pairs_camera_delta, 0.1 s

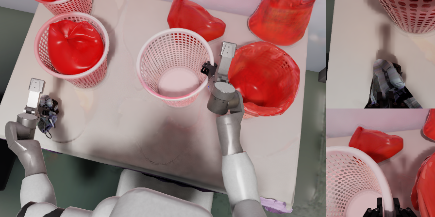R 182 -165 1134, 1 -52 85, 97 21 12, 17. L -496 -6 1227, -14 -27 95, 96 20 20, 10. Camera 1355, 0 -28 -96

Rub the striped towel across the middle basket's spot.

R: position x=+0 y=+0 z=+0 grip=-17 | L: position x=-51 y=+25 z=+19 rotation rx=-2.5 ry=+0.8 rz=-13.8 grip=-10
